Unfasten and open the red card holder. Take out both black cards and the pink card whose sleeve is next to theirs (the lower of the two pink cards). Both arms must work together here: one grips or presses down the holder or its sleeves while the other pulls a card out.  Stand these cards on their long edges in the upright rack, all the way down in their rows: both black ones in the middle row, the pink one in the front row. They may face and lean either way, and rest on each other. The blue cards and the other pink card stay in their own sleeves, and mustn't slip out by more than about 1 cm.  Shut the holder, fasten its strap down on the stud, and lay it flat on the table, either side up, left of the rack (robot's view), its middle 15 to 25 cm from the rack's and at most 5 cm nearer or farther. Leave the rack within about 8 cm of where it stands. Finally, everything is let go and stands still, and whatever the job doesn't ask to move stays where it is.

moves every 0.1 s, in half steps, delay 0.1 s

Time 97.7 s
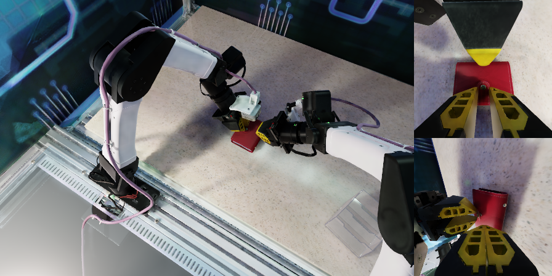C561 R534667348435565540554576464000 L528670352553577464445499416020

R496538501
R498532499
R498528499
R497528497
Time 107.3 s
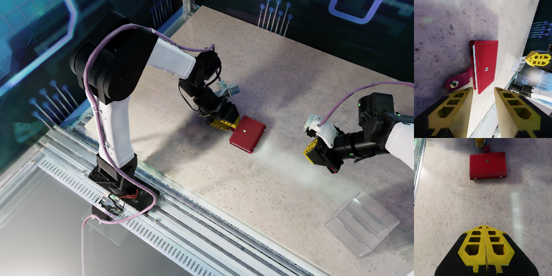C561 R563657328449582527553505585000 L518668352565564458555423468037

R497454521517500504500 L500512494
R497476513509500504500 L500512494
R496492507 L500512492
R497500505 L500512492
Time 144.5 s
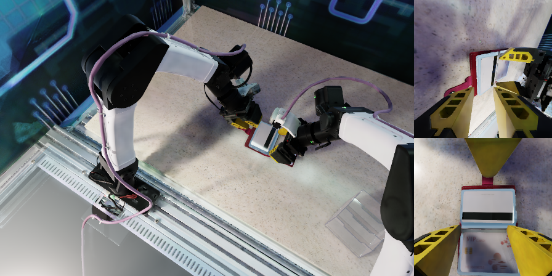C561 R548673342441576526545505589078 L533666352559575469568434469033

R500486508530500538500
R500488508528500536500
R500490508523500525500
R500490508516500514500
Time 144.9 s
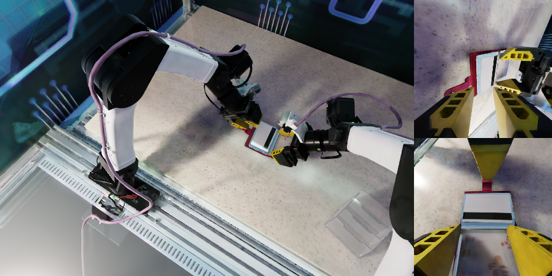C561 R548673342430564532544504590078 L533666352559575469568434469033

R500490508510502508500
R499492504508502506500
R499494502505502505500
R500496500503502505500
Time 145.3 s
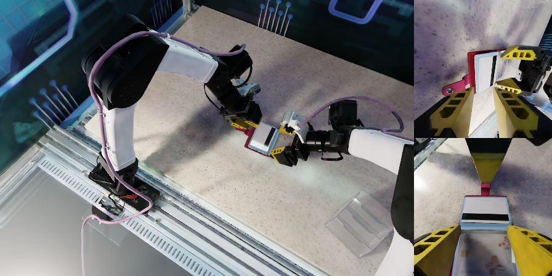C561 R548672342429562534544502590078 L533666352559575469568434469033

R501494502
R501492502
R501494502
R501494502
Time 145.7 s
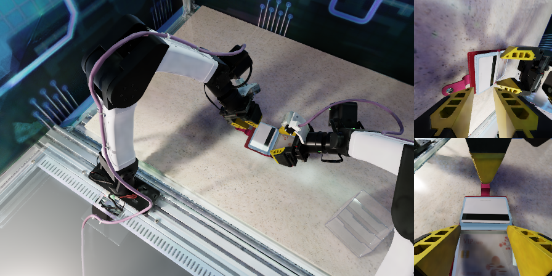C561 R548672342428560535545502589078 L533666352559575469568434469033

R501494502
R500494500
R500496500
R500496500
R500496500
R500496500
R500496500
R500496500
R501496502
R501496502
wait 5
R499490502495500489518
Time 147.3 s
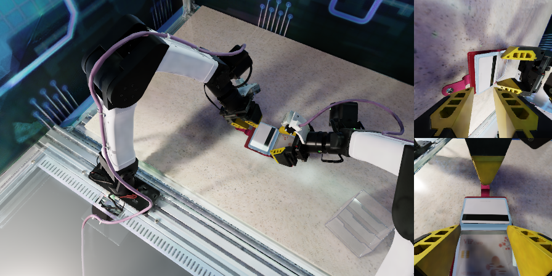C561 R548672343428560535545502589078 L533666352559575469568434469033

R497482505491500480518
R494480508486500469510
R492484510481500459500
R488500501476500455500
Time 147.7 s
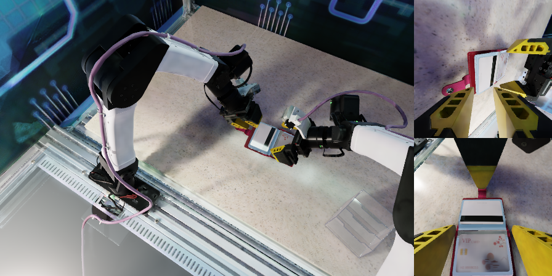C561 R548667346434566535546500589095 L533666352559575469568434469033

R492514494471500452500
R500524485476502463500
R508528483481502474500
R511536480483502482500
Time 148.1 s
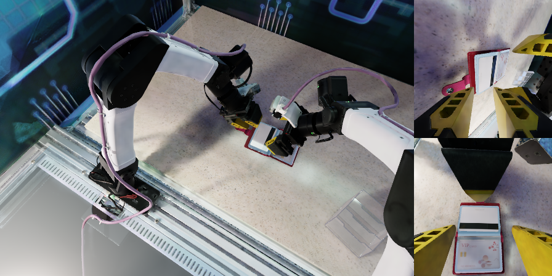C561 R546665346445578530546498589095 L533666352559575469568434469033

R509532485486502487500
R506526490489500488500
R502524493491500490500
R501522496492500494500
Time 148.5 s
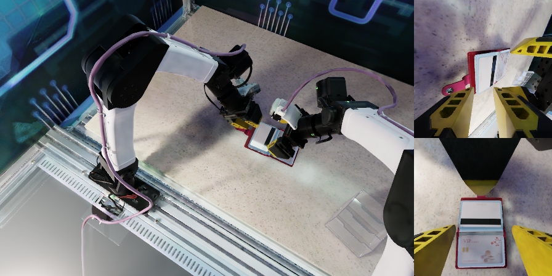C561 R547666345448581528546499589095 L533666352559575469568434469033

R497520497495500495500
R497520497
R497516497
R499510498
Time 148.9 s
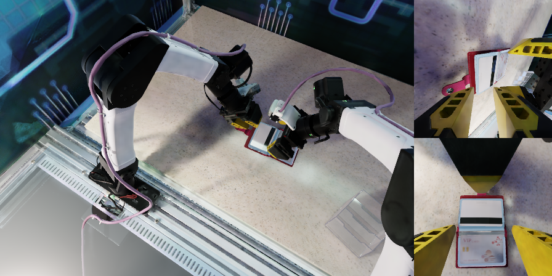C561 R547668345450582526546500589095 L533666352559575469568434469033

hold
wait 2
R498504501499500502500
R498510499
R498514499496498501500
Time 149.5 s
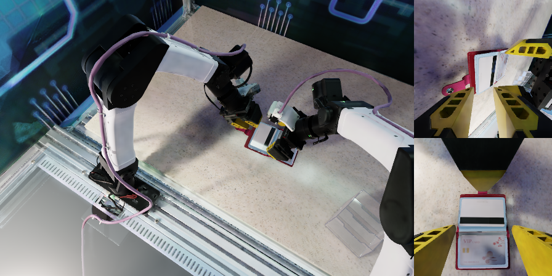C561 R547670344450583525546501589095 L533666352559575469568434469033

R495516497
R495514497496498501500
R495514497
R493508498
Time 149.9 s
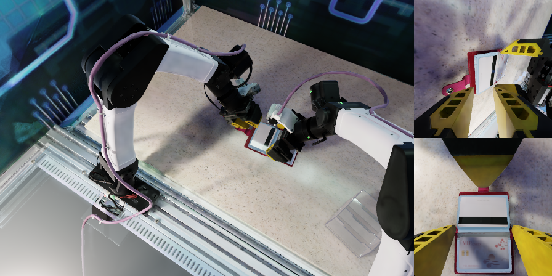C561 R547672344450583523546503589095 L533666352559575469568434469033

R494504500
R496502499
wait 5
R497502497
R497502497
hold
hold
hold
R498502501
R499502502
hold
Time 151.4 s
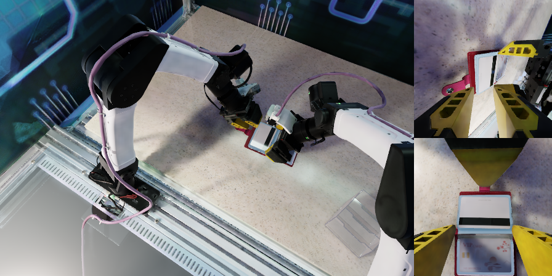C561 R546673344450584523546503589095 L533666352559575469568434469033

hold
R499494504
R499494504
R499494504
R499494504
R499494504
R499494504
R499494504
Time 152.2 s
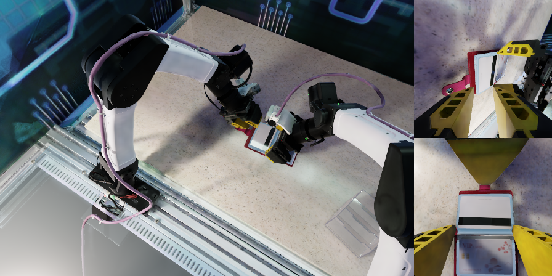C561 R546673344450584523546503589095 L533666352559575469568434469033

R499496502
hold
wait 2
R500498500498500501495
R500498500498500501495
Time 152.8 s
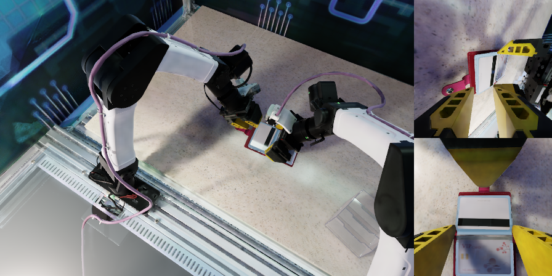C561 R546673344450583523546503589093 L533666352559575469568434469033

R500500500498500501495
R501504496498500501495
R500506494498500501495
R501504496498500501495
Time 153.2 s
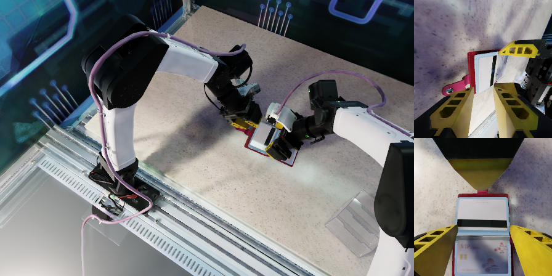C561 R546672345449583524546503589085 L533666352559575469568434469033

R501506496498500501495
R501506496498500501495
R501504496498500499495
R503504495
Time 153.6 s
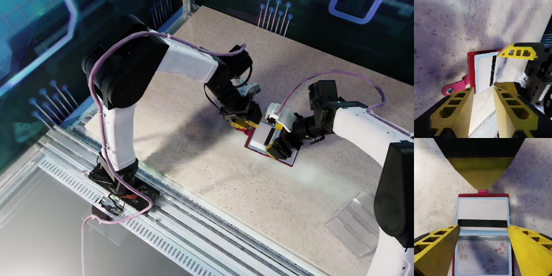C561 R546672345449583523545503589079 L533666352559575469568434469033

R501502496
R501502496
R501502496
R501502498
R503498497502502499500
R503492497506502500500
R505490497509502504500
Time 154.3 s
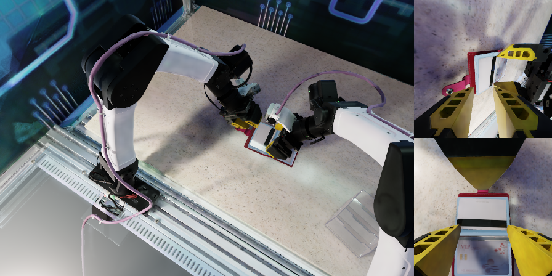C561 R546673345449583523545503589078 L533666352559575469568434469034

R507484496510502506500
R508476498512502513500
R507474496513500519500
R505474495517500525500
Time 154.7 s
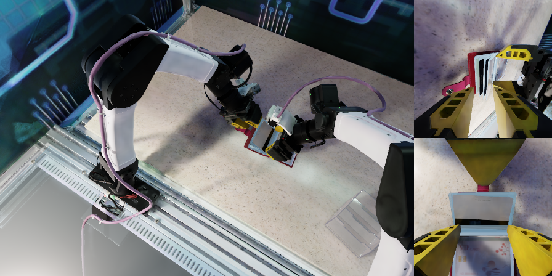C561 R546674344446580526546502589078 L533666352559575469568434469034

R507472496517500527500
R507474496517500527500
R508476498517502527500
R506478500513502519500
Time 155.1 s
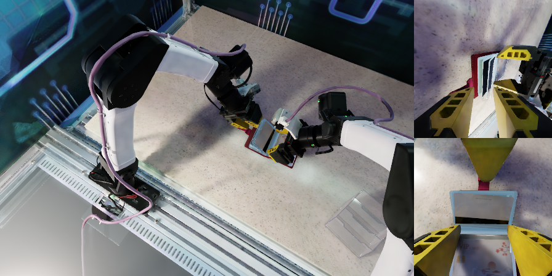C561 R547674343435570531544502590078 L533666352559575469568434469034

R504478501509502512500
R504478501506502507500
R504478501505502505500
R504478501505502505500
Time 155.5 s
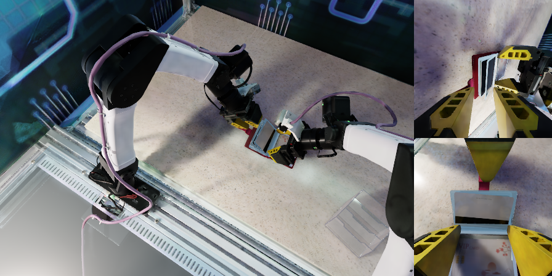C561 R547674343433568531544502590078 L533666352559575469568434469034

R504478501505502503500
R505480503
R503482505
R502486508
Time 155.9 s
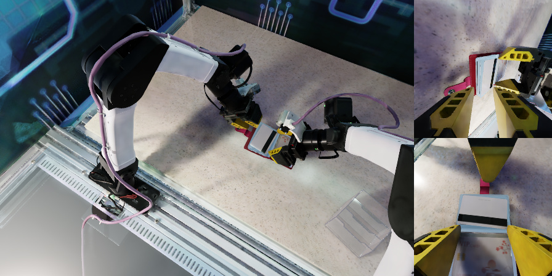C561 R547672342433567532545502589078 L533666352559575469568434469034

R502490506
R501494504
R501494504
R501496504
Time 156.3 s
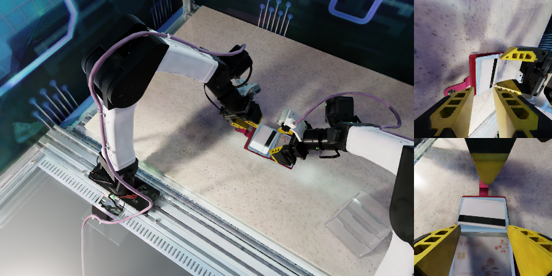C561 R548672343433566533545502589078 L533666352559575469568434469034

R501496504
R501498504
R501498504
R501498504
R501498504
R501498504
R501498504
R499498504
R499496504
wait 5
R495492497493504489517
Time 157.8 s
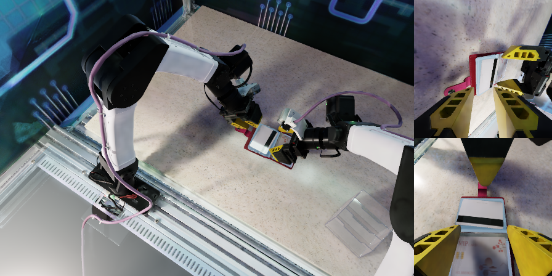C561 R548671343433566533545501589078 L533666352559575469568434469034

R493484496486510477517
R493488496480516464510
R490496494476518457500
R496510491478514464500
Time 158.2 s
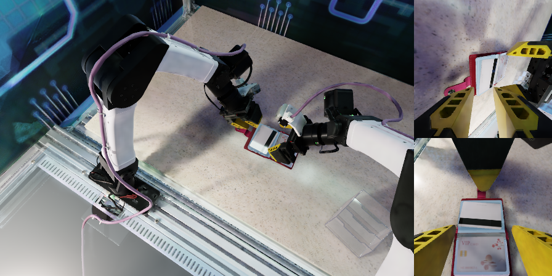C561 R546667344441574532549501587095 L533666352559575469568434469034

R509522487483512473500
R517524487487510481500
R516520490492508486500
R511516495495506489500
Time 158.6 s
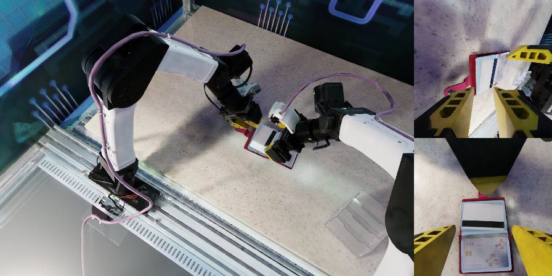C561 R546668343447580529552503586095 L533666352559575469568434469034

R507514496497504490500
R505512497498502492500
R501510496
R498508494
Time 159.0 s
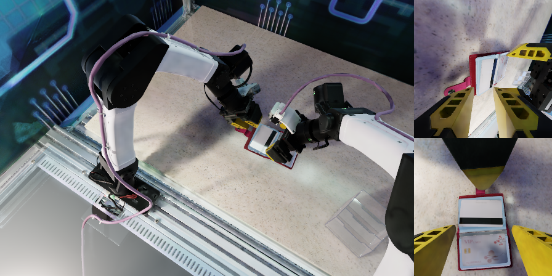C561 R547669343451582530553501585095 L533666352559575469568434469034

R497506495
R497504495
R498504494
R498504494
R499504496
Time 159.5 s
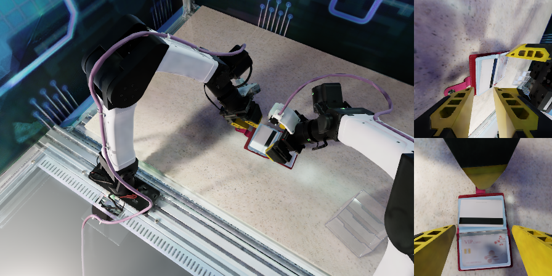C561 R547670342452583529553502585095 L533666352559575469568434469034

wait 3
R498506501
R498512501496500501500
R496516499
R494522502
R494526502494498500500
R494532502492498500500
R496532501492500500500
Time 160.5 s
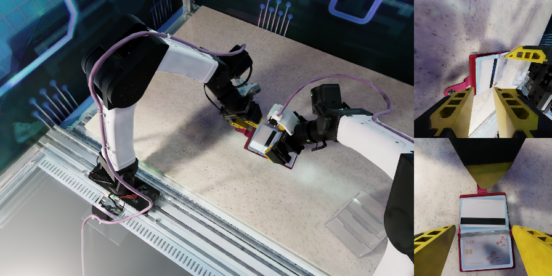C561 R546670342451583528553502585095 L533666352559575469568434469034

R499530502494500500500
R499526504
R499526504
R499526504
R499526504
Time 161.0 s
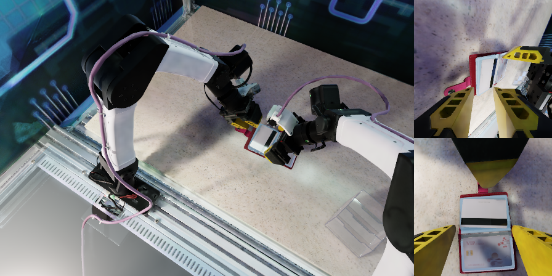C561 R546671342451583527553503585095 L533666352559575469568434469034

R499520504
R500508506
R502502506
R503502503
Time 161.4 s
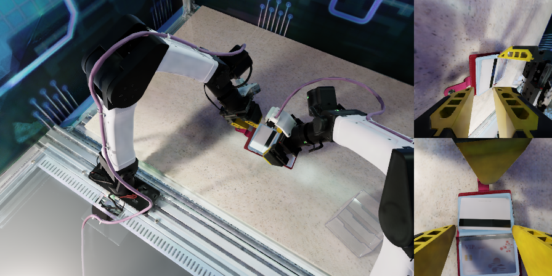C561 R546673342451584526553504585095 L533666352559575469568434469034

hold
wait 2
R502500499504502499500
R500500500506502498500
R500500500506502498500
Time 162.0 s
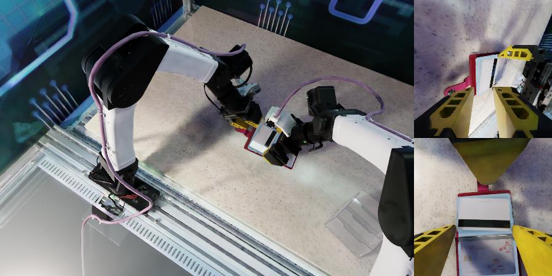C561 R546674342452583526553504585095 L533666352559575469568434469034

hold
R501500496
R500498494
R500498494
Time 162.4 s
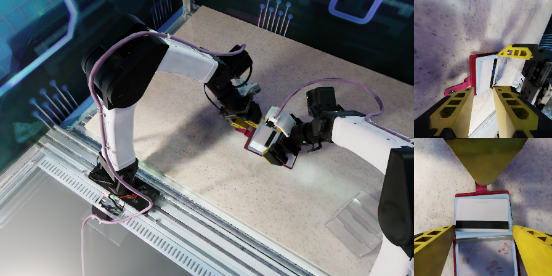C561 R546674343452583528553502585095 L533666352559575469568434469034

R500494492
R500494494
R500492494
R499492496
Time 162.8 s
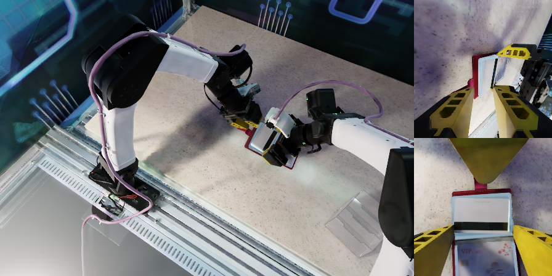C561 R546675343452583529553501585095 L533666352559575469568434469034

R499492496
R499494496
R499494498
R499496498
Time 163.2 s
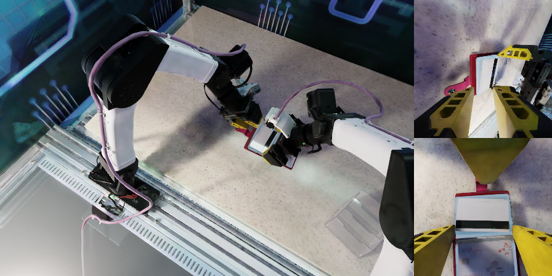C561 R546674343453583529554501584095 L533666352559575469568434469034

hold
hold
hold
hold
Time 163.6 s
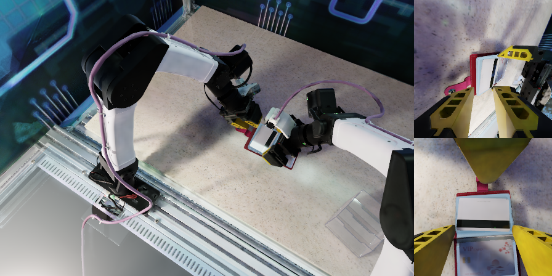C561 R546674342453583529554502584094 L533666352559575469568434469034

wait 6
R501498502501500502495
R499498502501500502495
R499498502502500501495
R499498502502500501495
R499498502502500501495
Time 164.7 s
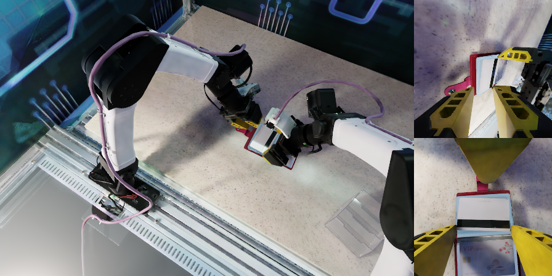C561 R546674342453583529554502584088 L533666352559575469568434469034

R501498502501500502495
R500500500500500500495
R500500500500500500495
R500500500500500500495
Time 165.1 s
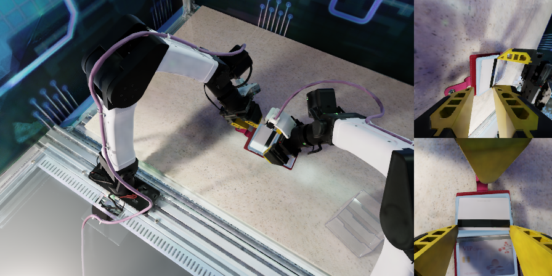C561 R546674342453583529554502584085 L533666352559575469568434469034

R500500500500500500508
R500494500
R502490499502502501500
R504486499505502505500
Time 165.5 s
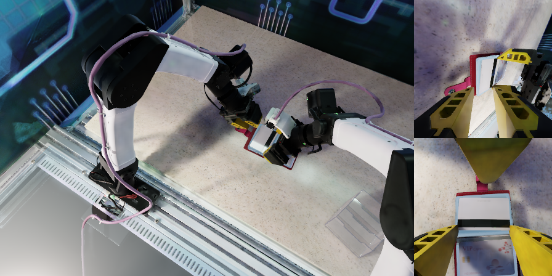C561 R546674342453583529554502584085 L533666352559575469568434469034

R505486497506502509500
R505486503512502515500
R504486507516502521500
R507486513521502524500
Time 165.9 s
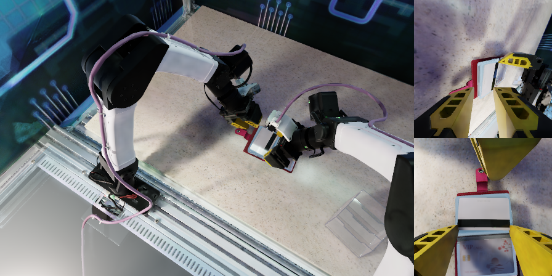C561 R546673339449581530554503584085 L533666352559575469568434469034

R508488514521502526500
R506490515522500527500
R506492517524500527500
R506492517518502520500
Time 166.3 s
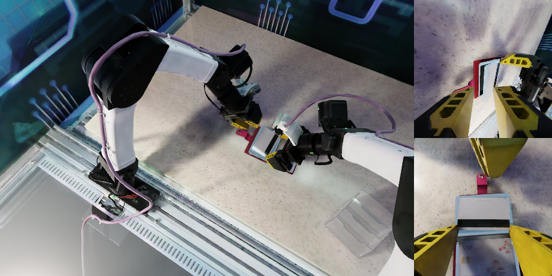C561 R546673338440572535553503585085 L533666352559575469568434469034

R505492517514502513500
R505492517510502506500
R505494517509502504500
R505494517509502504500
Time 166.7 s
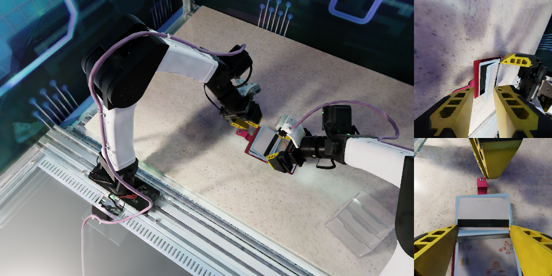C561 R546673339438569537553503584085 L533666352559575469568434469034

R505494517509502504500
R504494515507500502500
R503496512
R502498506
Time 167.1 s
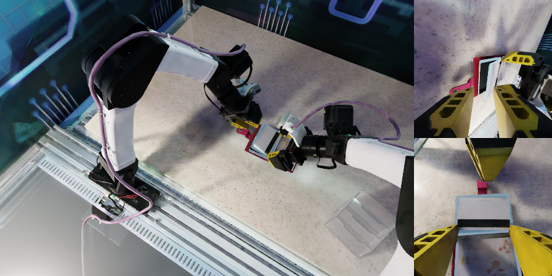C561 R547672340437567539554502584085 L533666352559575469568434469034

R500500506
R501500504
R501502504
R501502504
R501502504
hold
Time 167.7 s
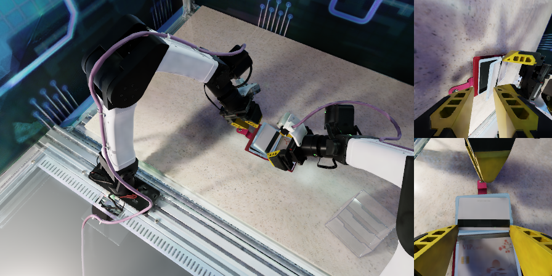C561 R547671341437566540554501584084 L533666352559575469568434469034

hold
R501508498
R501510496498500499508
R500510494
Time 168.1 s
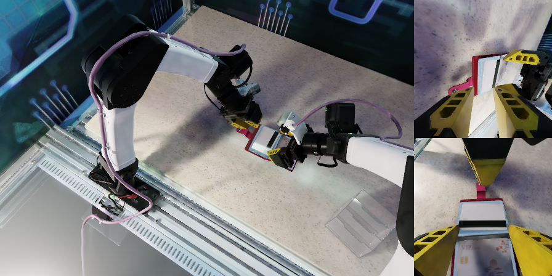C561 R547671341436566540554500584083 L533666352559575469568434469034

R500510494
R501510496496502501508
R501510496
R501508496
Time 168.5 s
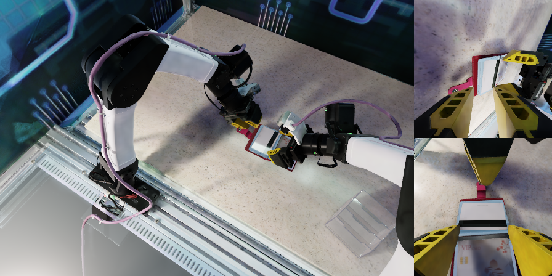C561 R547671341436566540554501584081 L533666352559575469568434469034

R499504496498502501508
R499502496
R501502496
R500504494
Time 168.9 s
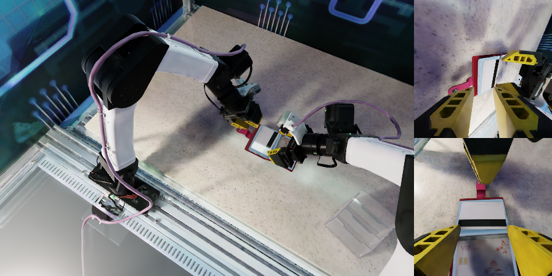C561 R547672341436566540554500584079 L533666352559575469568434469034

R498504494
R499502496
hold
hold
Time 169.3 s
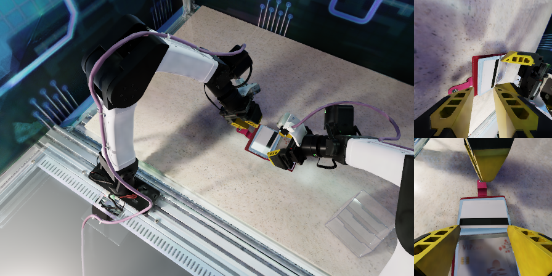C561 R547672341436566540554502584079 L533666352559575469568434469034

hold
R500498500501500498516
R501496502501500498516
R501498502501498498509
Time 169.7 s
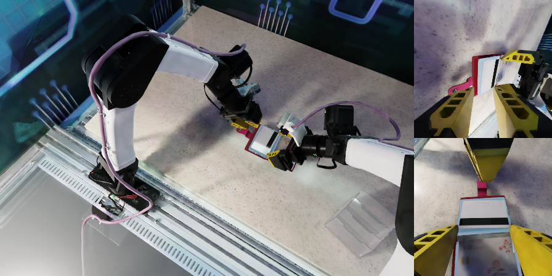C561 R547672340436566540554502584094 L533666352559575469568434469034

hold
R501496502
R501496502
R499488502493498487500
R497480505486496477500
R498478509479494466500
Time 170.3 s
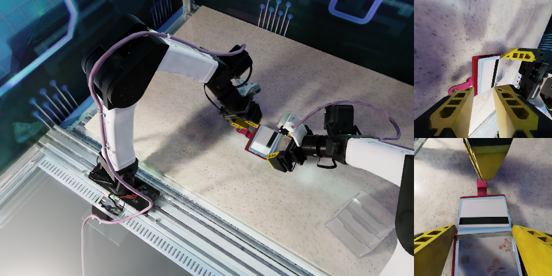C561 R548670342440571538555501584095 L533666352559575469568434469034

R492484500473492461500
R494504485475494469500
R501524471476496479500
R506536467478498487500
